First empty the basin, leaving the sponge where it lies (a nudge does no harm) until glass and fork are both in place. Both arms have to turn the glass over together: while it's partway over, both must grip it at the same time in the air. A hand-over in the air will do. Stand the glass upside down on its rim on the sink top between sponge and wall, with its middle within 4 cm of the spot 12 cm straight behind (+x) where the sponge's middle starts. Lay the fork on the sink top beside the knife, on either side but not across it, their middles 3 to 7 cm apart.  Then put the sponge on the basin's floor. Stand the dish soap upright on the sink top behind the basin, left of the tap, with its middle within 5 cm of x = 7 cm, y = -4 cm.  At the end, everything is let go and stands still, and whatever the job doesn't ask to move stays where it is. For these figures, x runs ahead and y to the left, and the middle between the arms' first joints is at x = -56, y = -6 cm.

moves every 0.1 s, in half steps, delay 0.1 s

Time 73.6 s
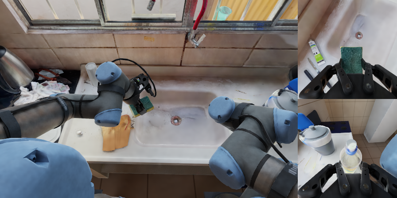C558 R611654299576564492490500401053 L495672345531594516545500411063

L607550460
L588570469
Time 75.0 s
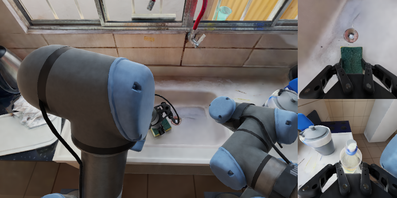C558 R611654299576564492490500401054 L516711336531594516545500411063

L500502500500500500524
L500500500500500500524
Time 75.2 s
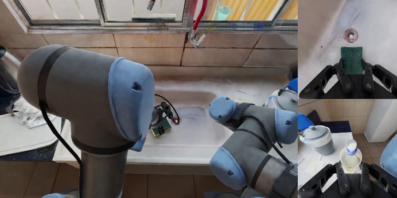C558 R611654299576564492490500401054 L516711336531594516545500411063

L500500500500500500524
L500500500500500500517
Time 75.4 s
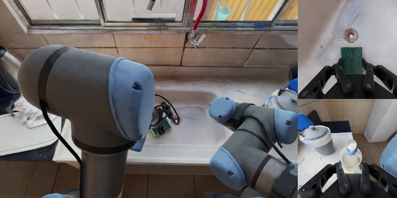C558 R611654299576564492490500401054 L516711336531594516545500411077

hold
hold
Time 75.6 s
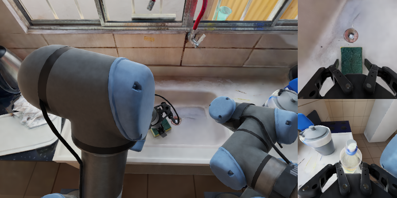C558 R611654299576564492490500401054 L516711336531594516545500411087

hold
L500488500
L500478500
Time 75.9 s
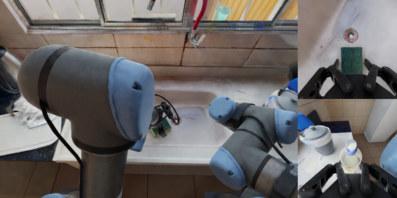C558 R611654299576564492490500401054 L516711336531594516545500411087

R500488500 L500446500
R500476500 L500426500
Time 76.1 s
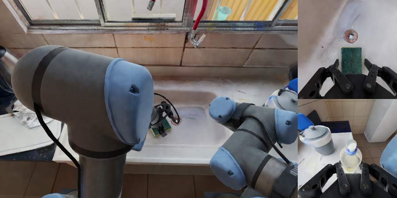C558 R611653299576564492490500401054 L516708336530594515545500411087

R493452507500498500490 L500388500
R485436514500494500490 L500370500
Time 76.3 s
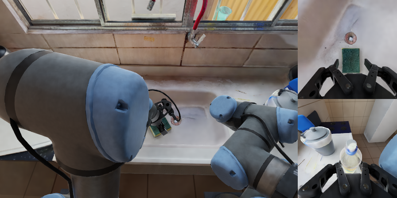C558 R611651299576564492490500401054 L516701336530594515545500411087

R461444538500482500490 L488354499
R441464556500472500490 L477354498
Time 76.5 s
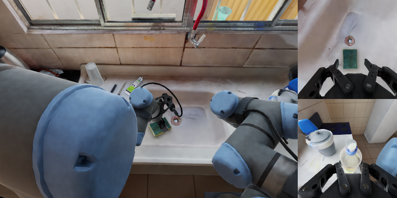C558 R610645300576564494492500400053 L516689336530594515545500411087

R418488577500462500490 L446366493
R410494586500460500490 L425376491
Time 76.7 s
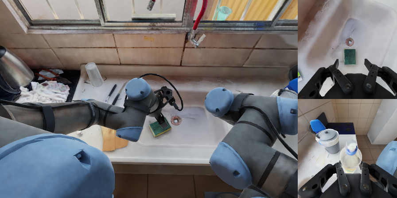C558 R604643305577564501502500400053 L514676336530594515545500411087

R404498594500456500490 L394400486
R403496595500456500490 L381416482
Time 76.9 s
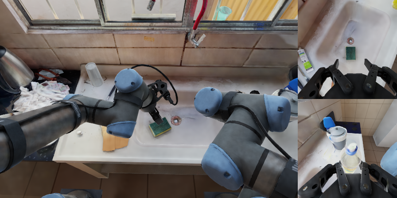C558 R596643313576564511514500401053 L506666335530594515545500411087

R402496593500456500490 L369432481
R402496593500456500490 L367434479
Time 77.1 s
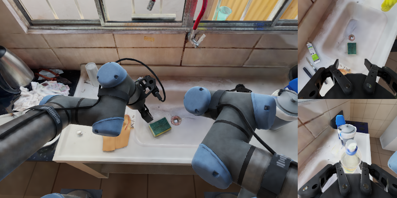C558 R587643322573564521528500404053 L495658333530594515545500411087

R401496591500456500490 L367438479
R401496594501456498490 L367438479
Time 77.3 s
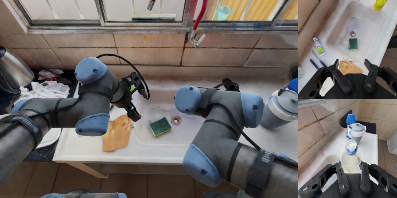C558 R578642330570565531541500409053 L483653331530594515545500411087

R400496593501456498490 L367438479
R402498593500456500490 L368434482
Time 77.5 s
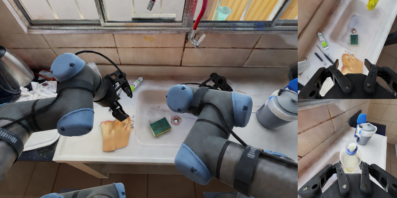C558 R570642338565564540553500415053 L471647329531594515545500411087

R401498591500456500490 L369436481
R402496593500456500490 L373438481
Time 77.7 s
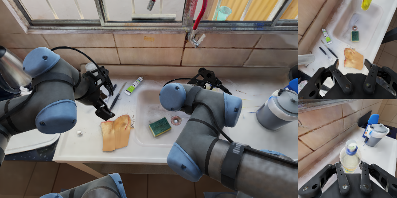C558 R561642346559564549564500423053 L459642328531594515545500411087

R402496593501456498490 L390448483
R402496593500456500490 L406454487
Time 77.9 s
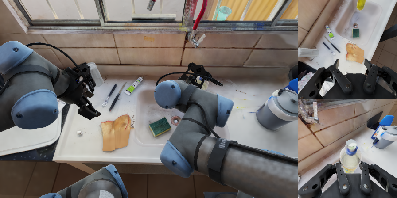C558 R552642355552564557574500433053 L448636326531594515545500411087

R401498591500456500490 L437470492
R401496591500456500490 L456478493
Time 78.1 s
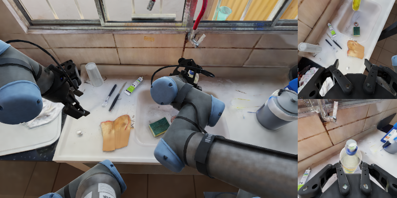C558 R543642363543564563582500443053 L440632325531594516545500411087

R402498590500456500490 L482492497
R402496590500456500490 L491494499
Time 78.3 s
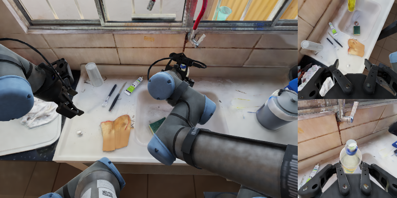C558 R534642371534564569590500456053 L437631324531594516545500411087

R402498590500456500490
R402498590501458498490
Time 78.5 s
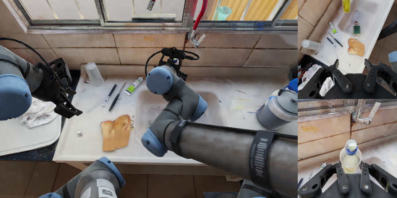C558 R525642379524565573595500468053 L436631324531594516545500411087

R414500579501462498490
R427500568500468500490
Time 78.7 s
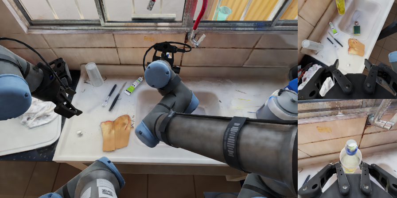C558 R516642387515564575598500481053 L436631324531594516545500411087

R443518553500474500490
R450534546500478500490
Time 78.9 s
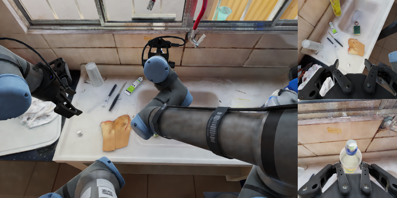C558 R510642392507564576600500491053 L436630324531594516545500411087

R471548526500486500490
R485546514500494500490
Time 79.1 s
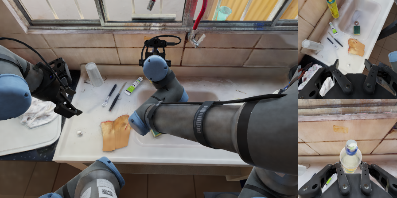C558 R506646396502564577600500497053 L436630324531594516545500411087

R498538503
R499530502
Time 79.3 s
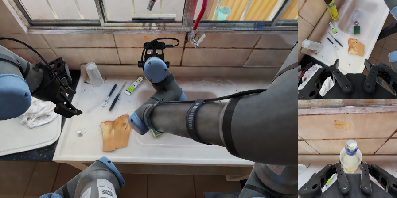C558 R505650397501564576600500499053 L436630324531594516545500411087

R500514500
R500506500
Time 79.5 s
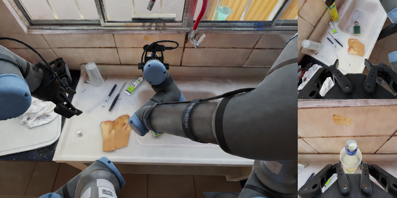C558 R505652397501564576600500499053 L436630324531594516545500411087

hold
hold
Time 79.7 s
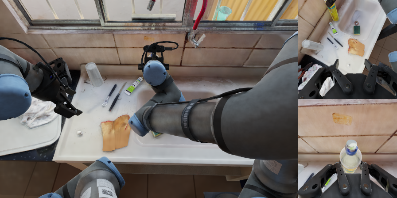C558 R505653397501564577600500499053 L436630324531594516545500411087

R500500500500500500535
R500498500500500500535
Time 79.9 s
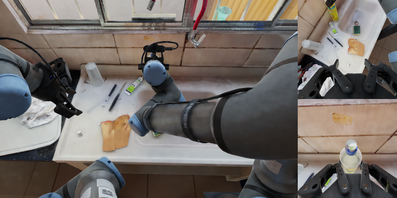C558 R505653397501564577600500499053 L436630324531594516545500411087

R500498500500500500535
R500498500500500500526
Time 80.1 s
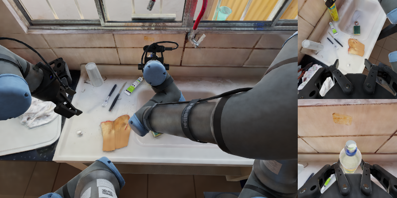C558 R505653397501564577600500499068 L436630324531594516545500411087

R500498500500500500513
hold
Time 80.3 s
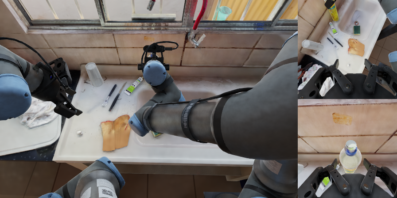C558 R505653397501564577600500499088 L436630324531594516545500411087

R499492492
R499486484
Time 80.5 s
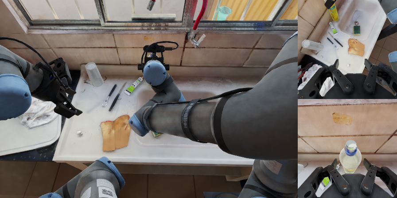C558 R505653397501564576600500499088 L436630324531594516545500411087

R499470463
R501458450
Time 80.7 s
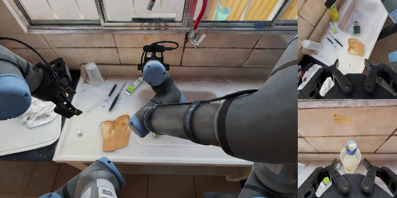C558 R505651395501564577600500499088 L436630324531594516545500411087

R500438427
R499430418
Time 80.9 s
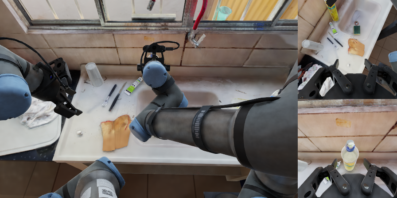C558 R505647390501564577600499499088 L436630324531594516545500411087

R499432418
R498442430
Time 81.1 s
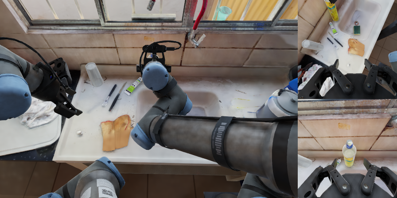C558 R505641383501564577600500499088 L436630324531594516545500411087

R499460453
R499474467
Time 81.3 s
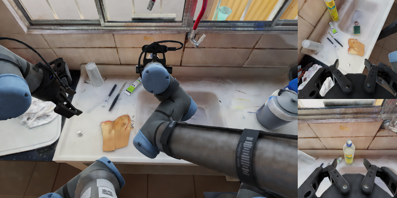C558 R505636377501564577600500499088 L436630324531594516545500411087

R502490487
R500496493
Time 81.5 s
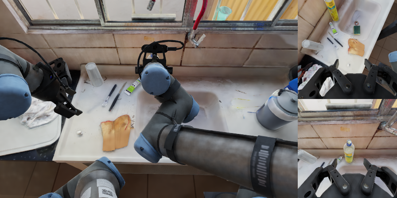C558 R505633374501564577600500499088 L436630324531594516545500411087

hold
hold
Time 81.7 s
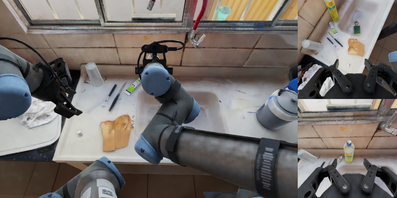C558 R505633374501564577600500499088 L436630324531594516545500411087

hold
hold
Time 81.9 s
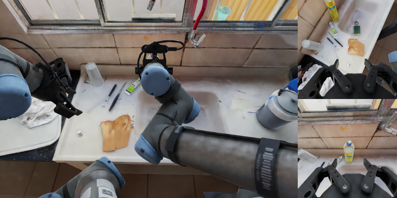C558 R505633374501564577600500499088 L436630324531594516545500411087

hold
hold
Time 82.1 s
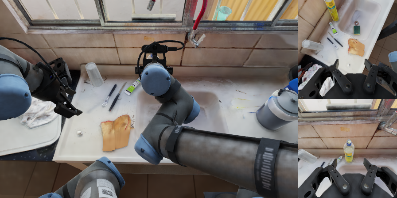C558 R505633374501564577600500499088 L436630324531594516545500411087

hold
hold
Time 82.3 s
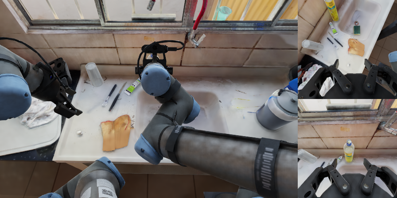C558 R505633374501564577600500499088 L436630324531594516545500411087

hold
hold
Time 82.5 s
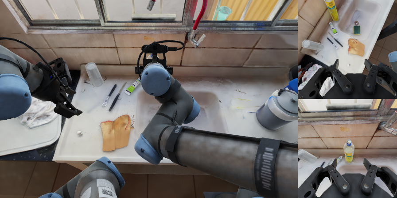C558 R505633374501564577600500499088 L436630324531594516545500411087

hold
hold
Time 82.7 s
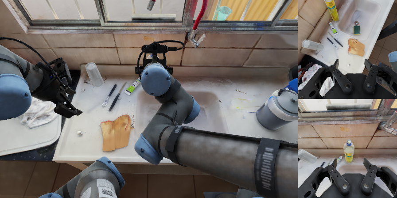C558 R505633374501564577600500499088 L436630324531594516545500411087

done
